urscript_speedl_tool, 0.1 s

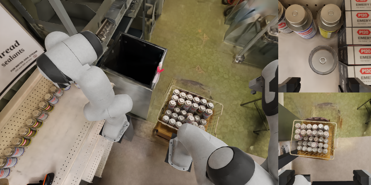R 608 600 246, 0 100 0, 93 0 -37, 78. L -484 891 510, -10 99 3, 36 0 93, 61. Camera 1029, 0 92 40, 100 0 0

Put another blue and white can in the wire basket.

speedl(in_tool([0.000, 0.000, 0.000, 0.00, 0.00, 0.00]), a=5) # right
rq_move(0) # right
speedl(in_tool([0.011, -0.004, 0.015, 0.02, 0.00, 0.00]), a=5) # left
rq_move(51) # left
